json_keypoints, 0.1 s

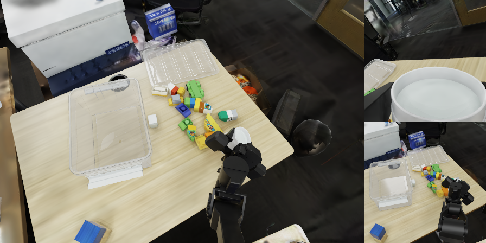R 330 -256 152, 69 -68 -24, -70 -56 -44, 65. Camera 152 5 749, 44 -17 -88, -37 -93 0
{"arm": {"points": [247.2, -174.0, 180.6, 359.9, -232.3, 170.8, 300.4, -279.6, 133.5]}}

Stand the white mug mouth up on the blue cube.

{"arm": {"points": [228.3, -136.8, 196.7, 345.5, -183.0, 184.0, 297.2, -219.9, 130.6]}}
